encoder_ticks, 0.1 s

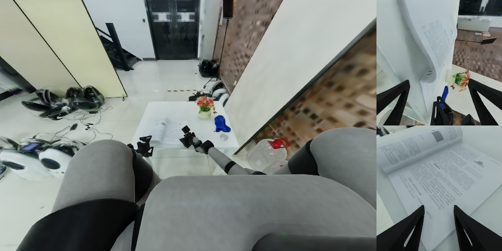R joints 0 6 -33 -81 -5 15 -16, 543 97 32, 58 65 -49, 74 -67 0, 45. L joints 11 -16 57 -99 65 74 -1, 485 311 64, 90 -26 -35, 35 -3 93, 89. Torso joints 684. Base. Camera 63 58 661, 70 0 -72, -1 -100 0
2053,2112,1672,1126,1996,2218,1869,45,2172,1869,2700,927,2791,2891,2031,89,684,0,0,2048

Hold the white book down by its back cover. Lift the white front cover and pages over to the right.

2046,2091,1687,1182,1981,2190,1859,44,2157,1879,2691,956,2785,2868,2026,89,684,0,0,2048
